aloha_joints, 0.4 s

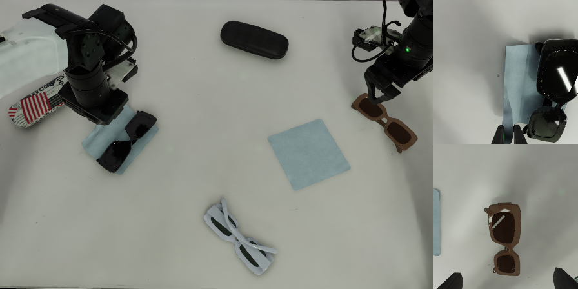R joints 9 129 115 -77 0 -28, 431 -335 101, -1 0 -100, 60 -80 -1, 79. L joints -29 125 102 -67 -7 1, 381 217 74, 7 11 -99, -50 -86 -13, 8. Camera 2 -2 712, 45 0 -89, 0 -100 0
[-0.499, 2.184, 1.781, -1.163, -0.119, 0.016, 0.08, 0.151, 2.251, 2.013, -1.350, -0.003, -0.491, 0.83]

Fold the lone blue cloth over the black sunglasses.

[-0.663, 2.228, 1.812, -1.225, -0.344, -0.186, 0.02, 0.151, 2.251, 2.013, -1.350, -0.003, -0.491, 0.84]
